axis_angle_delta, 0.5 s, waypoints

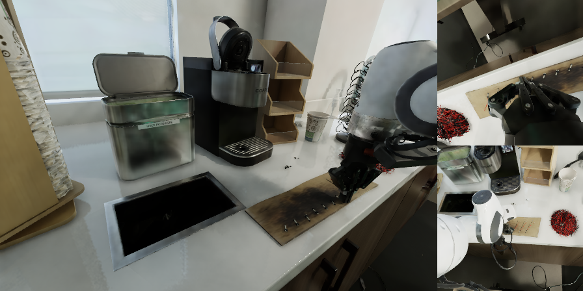R 394 -9 21, 0 0 -100, 38 92 0, 6. Camera 262 484 331, 74 -53 -42, -56 -83 4

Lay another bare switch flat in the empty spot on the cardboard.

position: 0.4 -0.3 0.0; rotation: -0.40 0.75 -0.52 0.5; gripper: 0.0
